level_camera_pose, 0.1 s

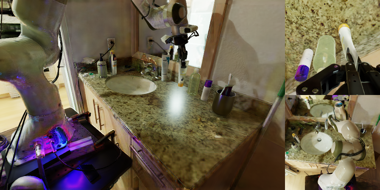R 247 207 842, 24 97 2, -2 -1 100, 7. Camera 384, 1 45 89, 100 -2 0
R562552460524597502498499600007

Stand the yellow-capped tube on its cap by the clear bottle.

R569555466524597502491500600000
